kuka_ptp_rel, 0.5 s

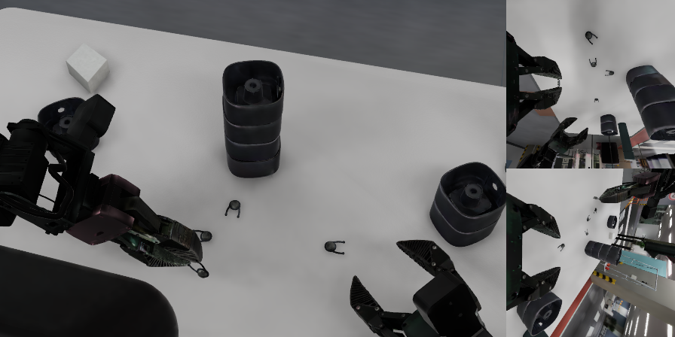R joints -25 -69 68 -101 -36 -14 -4, 460 -195 84, 70 59 -40, 71 -65 28, 66. L joints -25 28 -22 -85 130 67 57, 407 39 87, 8 -67 -74, 7 -74 67, 20. Camera -13 -144 951, 55 13 -83, 23 -97 0

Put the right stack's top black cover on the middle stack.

R: PTP_REL {A1 -8.93, A2 -0.39, A3 -5.28, A4 12.35, A5 -20.24, A6 13.69, A7 20.02}
R: GRIP(94.2)
L: PTP_REL {A1 -15.85, A2 2.22, A3 -11.20, A4 -4.52, A5 -41.05, A6 19.42, A7 -41.16}
L: GRIP(0.0)
